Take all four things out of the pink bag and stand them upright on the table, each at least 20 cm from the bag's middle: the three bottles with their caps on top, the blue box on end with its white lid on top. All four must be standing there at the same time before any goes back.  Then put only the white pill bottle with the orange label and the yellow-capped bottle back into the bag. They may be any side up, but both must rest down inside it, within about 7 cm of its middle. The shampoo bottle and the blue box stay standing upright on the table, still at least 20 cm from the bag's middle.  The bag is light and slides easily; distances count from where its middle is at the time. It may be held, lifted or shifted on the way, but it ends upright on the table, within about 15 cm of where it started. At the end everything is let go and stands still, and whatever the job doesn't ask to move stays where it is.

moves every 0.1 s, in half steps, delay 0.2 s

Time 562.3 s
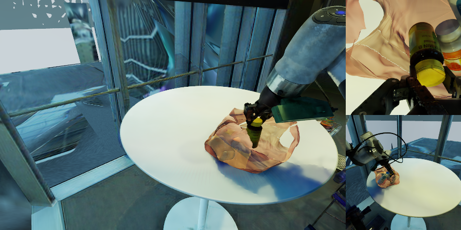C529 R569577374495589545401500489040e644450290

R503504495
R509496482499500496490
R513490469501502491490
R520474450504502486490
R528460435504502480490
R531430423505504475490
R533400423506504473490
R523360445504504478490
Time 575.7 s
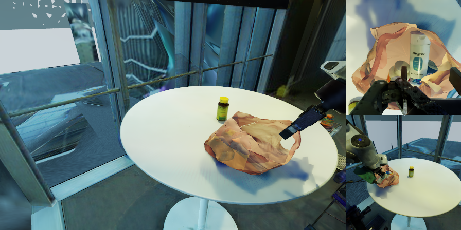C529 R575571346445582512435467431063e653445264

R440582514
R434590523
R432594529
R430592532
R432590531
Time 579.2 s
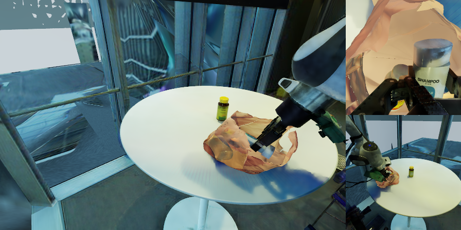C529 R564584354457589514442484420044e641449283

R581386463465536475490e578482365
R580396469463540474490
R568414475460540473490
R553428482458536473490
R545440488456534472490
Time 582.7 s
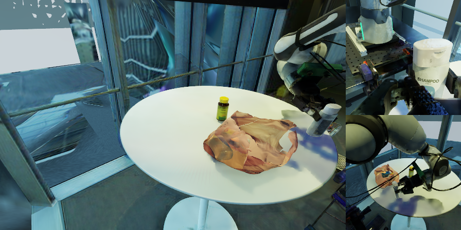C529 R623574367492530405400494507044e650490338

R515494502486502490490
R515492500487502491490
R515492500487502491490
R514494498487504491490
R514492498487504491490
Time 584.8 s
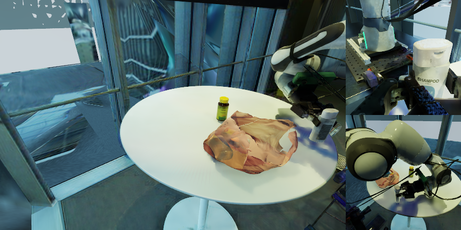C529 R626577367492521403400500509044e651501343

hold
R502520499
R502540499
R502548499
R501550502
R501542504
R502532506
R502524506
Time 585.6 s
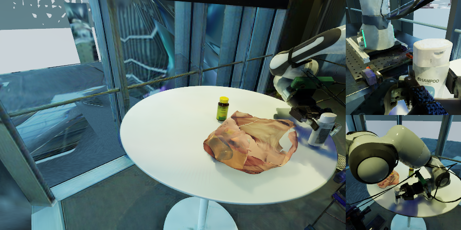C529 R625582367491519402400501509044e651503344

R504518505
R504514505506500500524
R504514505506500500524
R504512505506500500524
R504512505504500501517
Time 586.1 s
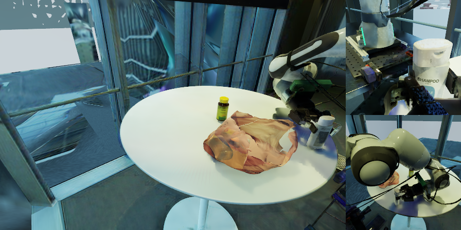C529 R625584367491519402400501509051e651505344

R505512503504500501507
R505508503
R506506500
R506504498
R506502498
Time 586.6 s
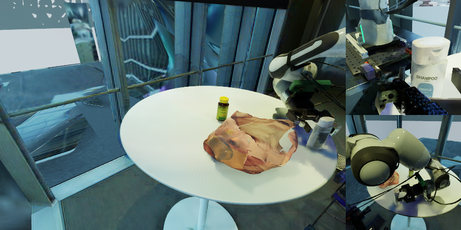C529 R625585368491521403400500510068e651505344

R505502496
R503500497
R503500497
R502476508
R502452520
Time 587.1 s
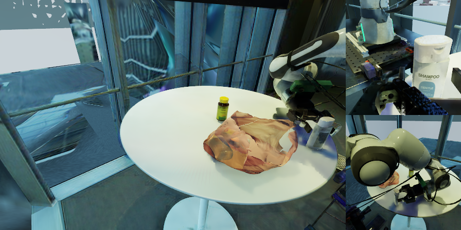C529 R626585368491521403400500509068e651505344

R502426535515494500500
R502408546529490499500
R495396545542488502500
R486392544549484502500
R468400531553484502500
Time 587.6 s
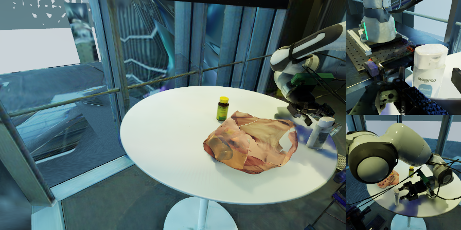C529 R627577374493531405400499507068e650499342

R457410515553482502500
R442430495552484505493
R433446479550484506493
R425466460550484506492
R423480446548484506500
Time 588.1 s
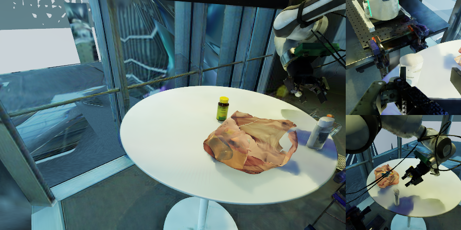C529 R618562381500561421400495496060e647479331

R446488448535488504500
R448494441535488504500
R446500441539490505500
R457502450531492505500
R451500442535490506500
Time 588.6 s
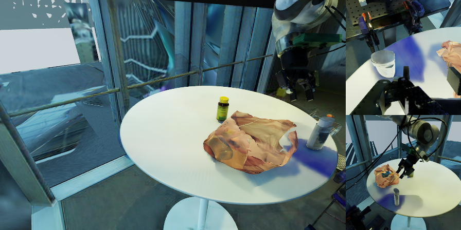C529 R604560376503580440401493486057e645463315

R444500440540490507500
R459500450533492505500
R456496445535492506500
R451496444540492508500
R445498444547490511500
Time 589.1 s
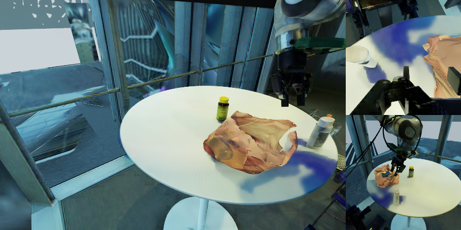C529 R593561369502590457403492477057e645454300

R443496438550488512500
R447492437552488513500
R452490439552488513500
R456490445550488514500
R457490448551488516500
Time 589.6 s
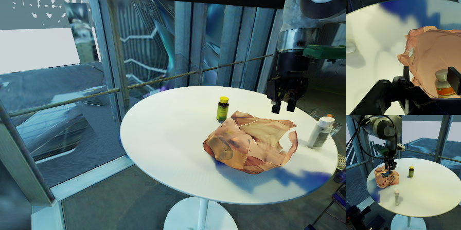C529 R580562361496599486407491465057e647448283

R455494455549488516500
R457498463547488517500
R472500471535492512500
R481508485528494510500
R486512496526494511500
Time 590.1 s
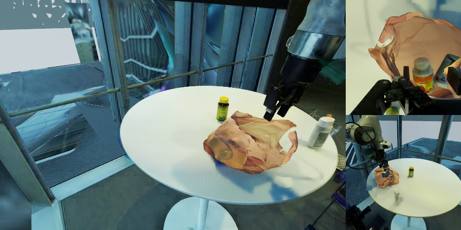C529 R570563354485598514412493452057e651445269

R487516504524496509500
R486516502519496509500
R489510499513500507500
R489510504510500505500
R490512507508500506500
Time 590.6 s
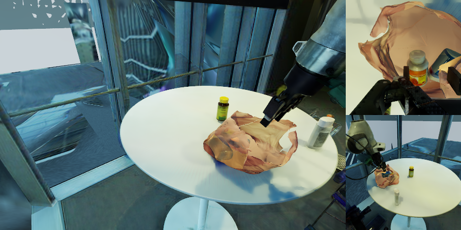C529 R568566354479594527416496446057e651445266

R488514510508500506500
R488520510508500506500
R490516507506502505500
R489512504503504503500
R490506503
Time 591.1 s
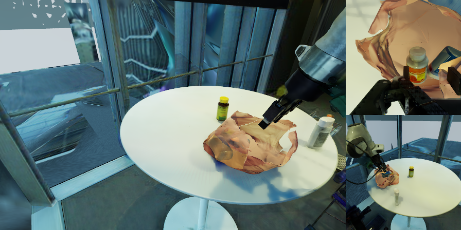C529 R568568355476592532418498443057e650445267

R490502503
R490500503
R490500503
R492502502
R492502502
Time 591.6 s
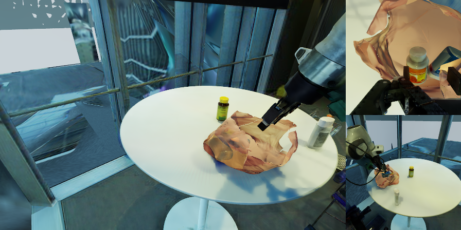C529 R567568355476591533417498444057e649445268

R495500504
R495500504
R497498503
R497498503
hold
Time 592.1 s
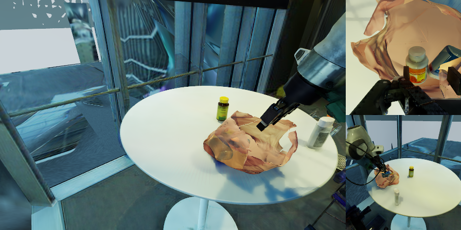C529 R567568355475591533416497445057e649446269

hold
hold
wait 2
R499526509504496499500
R493552519508494498500
R487564525510494497500
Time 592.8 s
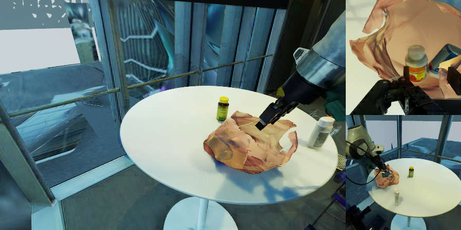C529 R566569356476591533417498445057e648446271

R484564522506496500500
R476564524505496503500
R475552520503496503500
R470560526
R468568531
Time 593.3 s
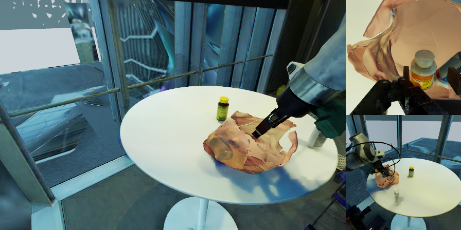C529 R566579359477589539419505442057e646448284

R467578535
R465586536
R470576530
R472562523
R480542517
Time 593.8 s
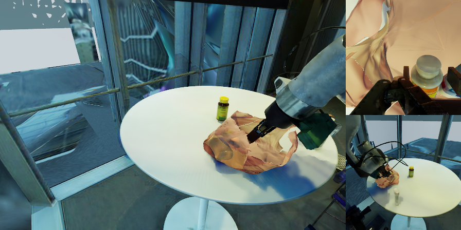C529 R563591365475589538419503441057e644454300

R485526511
R492512507
R495506504
R496504501
hold
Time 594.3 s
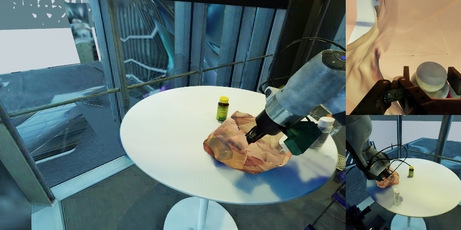C529 R560596367475589537419502441057e641459308

R499504498503500497460
R500502500503500497460
R500502500503500497460
R500502500501500497460
R502500499502500499460
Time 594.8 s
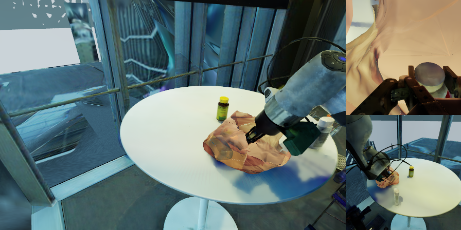C529 R560596367475589538419503441040e641459308

R501500497500500500460
R503500497500500500460
hold
hold
hold
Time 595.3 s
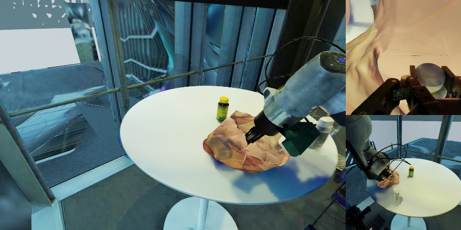C529 R560597367475589539419503441040e640458307

hold
R513492488499504498490
R524484476501508497490
R538472459502516493490
R548460445503522489490
R557440428501528483490
R561418418499530477490
R560402423496528474490
R554412437497520476490
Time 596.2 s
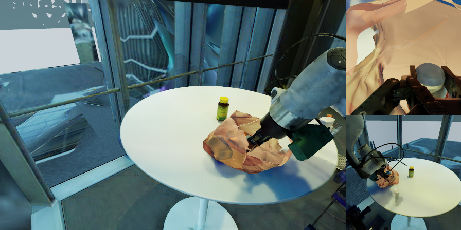C529 R565593359486591539412506453040e641454297

R557402434492520473490
R554398439480518470490
R546388440472520469490
R531380451465518473490
R514378464460516479490
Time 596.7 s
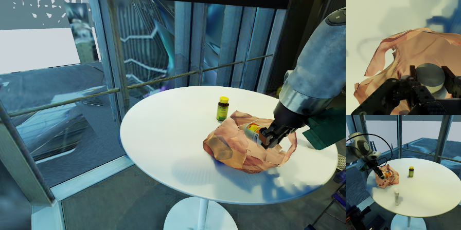C529 R574578348509595530407519467040e645447276

R505384488454516485490
R498392507450516493490
R497404532449520503490
R496414554449524512490
R499434571453526519490
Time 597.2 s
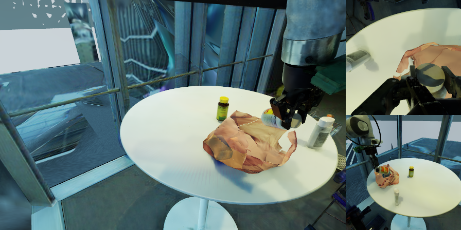C529 R578556345522597505406523476040e647446270

R501448584457526522490
R497466572464520519490
R502474573464518518490
R506478574463518516490
R504478568465516515490
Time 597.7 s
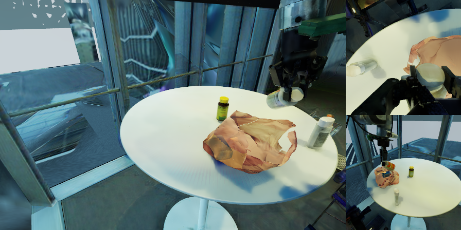C529 R583547358513597481401511490040e647448282

R515486575464516518490
R522494577462518518490
R519498569465516517490
R526506571462518518490
R530512570458522519490
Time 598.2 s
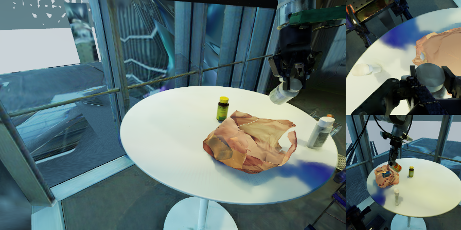C529 R590545370504592461400506502040e646452297

R517508555466516519490
R524514557464518519490
R528518558462520520490
R519510547470516518490
R525518553468520518490
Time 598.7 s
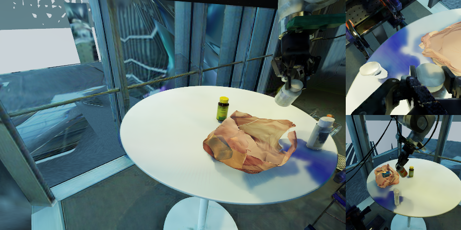C529 R599549378494582443401502515040e648460312

R530524556464522519490
R520516546470518518490
R524530551468522518490
R525540553466524519490
R519534549470522518490e517594574
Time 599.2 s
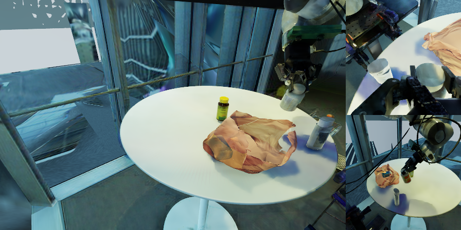C529 R607555385482570431404501526040e651471325

R514542544472522517490e516596571
R507542537473520515490
R499538532477518513490
R498532528479516513490
R495520525485512511490
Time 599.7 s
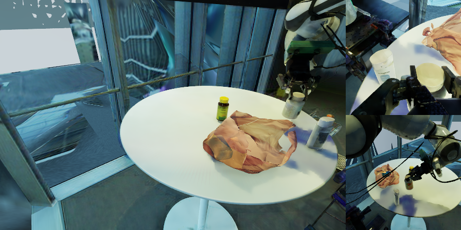C529 R612565390470556423407502538040e654484336

R494514523487510512490
R493508519491510511490
R493506517493510511490
R492506515492510509490
R494506514492508509490
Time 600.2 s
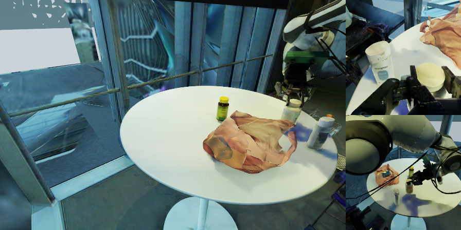C529 R612571391465550421409503541040e655493340

R493506513493508511490
R493504513495508510490
R493498513495508510490
R493492513497506509490
R494488514497506509490
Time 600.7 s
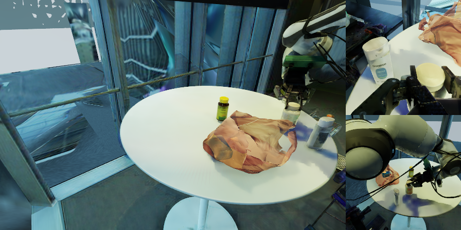C529 R612574391464548420410503543040e656495341

R493488513499506509490
R493488513499506509490
R497490509498506507490
R498494507497504505490
R499498503
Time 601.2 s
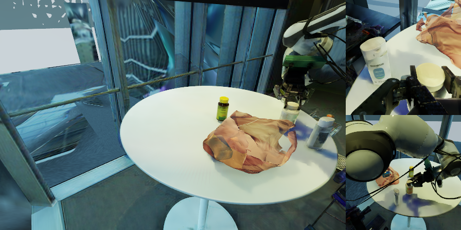C529 R612573393461547421411501545040e656496342

hold
R496500499
R496500499
hold
hold
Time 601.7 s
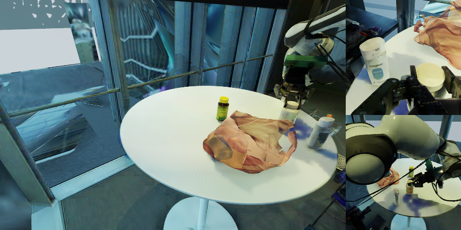C529 R612573393459545421411500546040e657498342

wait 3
R502520499
R502540499
R502546499
R503550501
R504542505
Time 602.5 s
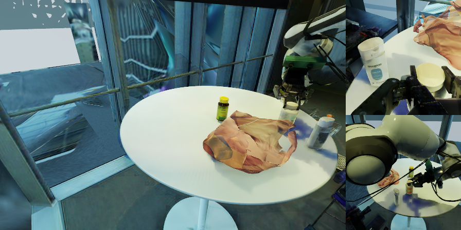C529 R611575393459544420411501546040e657499343

R504532507506498498490
R505524509506498498490
R505518509508498500490
R505516509508498500518
R504514507508498500518
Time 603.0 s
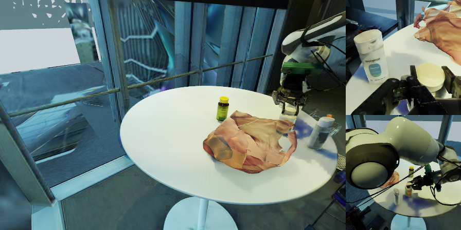C529 R611579392459543420411501546040e657501344

R506514506508498498518
R506514505506498498511
R506514505506498498500
R505514503506496498500
R505512503506496498500
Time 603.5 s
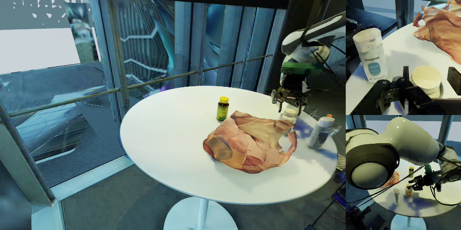C529 R611580393459544420411501546058e657501344

R502508499
R502504499
hold
hold
hold
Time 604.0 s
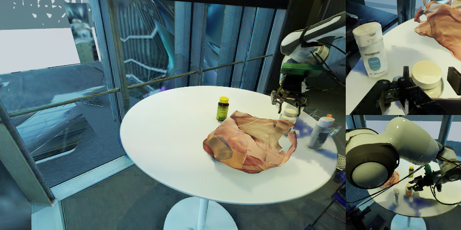C529 R611581393460546421411501545058e657501344

R507474508
R509448516
R506422521507488502500
R505402522516474504500
R485402507525464505500
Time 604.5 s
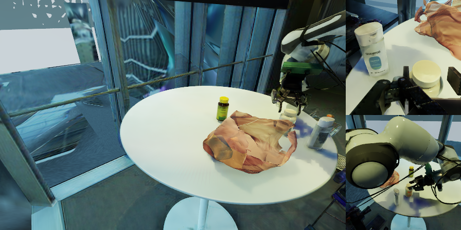C529 R612578395461547421410499544058e655500343

R464408490528456504500
R445420471528454504500
R439430458528452504500
R438444450528454504493
R442456449529456506493
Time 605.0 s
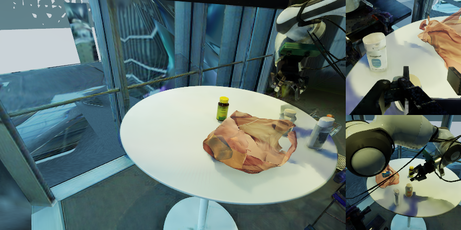C529 R606563396479561423402491519058e649494340

R447464445529456506492
R451466442529456506500
R449470438529456506494
R449472436531456505500
R453478437531456505500
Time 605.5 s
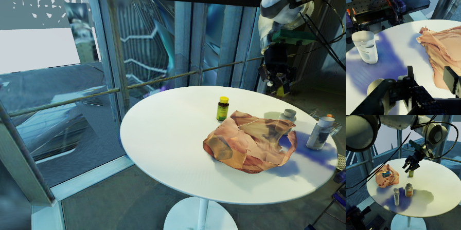C529 R592556389498575433402487488047e641480331

R458482438531456505500
R464490438531456505500
R468498439531456505500
R475512441531456505500
R482522443531456505500
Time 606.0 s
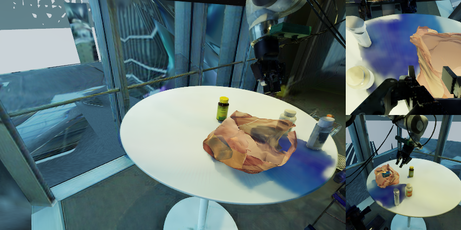C529 R581553381511587451410489459044e637468319

R496520453522468504500
R507524460520472502500
R513526469518476503500
R515528474518478503500
R513524475515480502500
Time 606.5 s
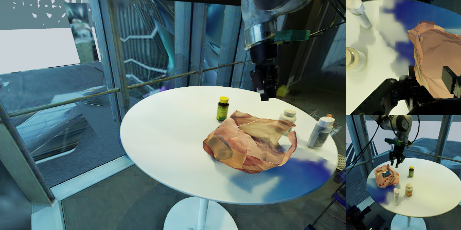C529 R577558375518593468421494438044e637460308

R510514478511486501500
R509510481509488501500
R507510483509490501500
R508512485509490501500
R507514483509490501500
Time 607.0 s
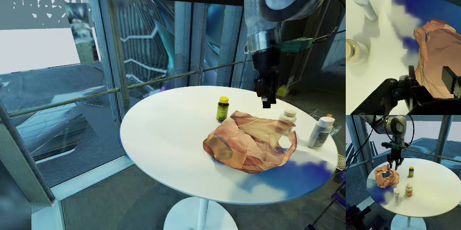C529 R578562374520595476428498431044e638457304

R505510484507492502500
R504504486504496501500
R504498486
R503494489
R501494491
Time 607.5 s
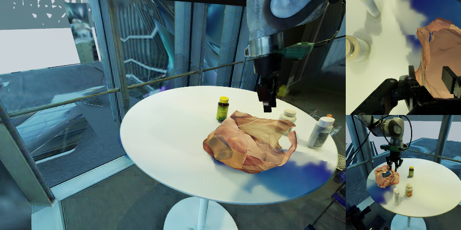C529 R579565373520596480430500428044e639456302

R501494491
R501496491
R502498493
R503498497
hold
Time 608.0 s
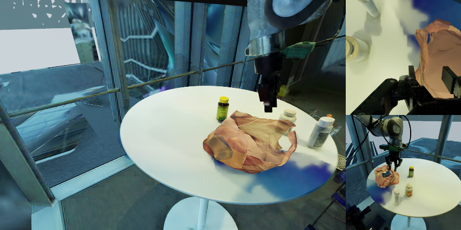C529 R579564371520596481431500428044e639455301

hold
hold
hold
R496502501
R496502501
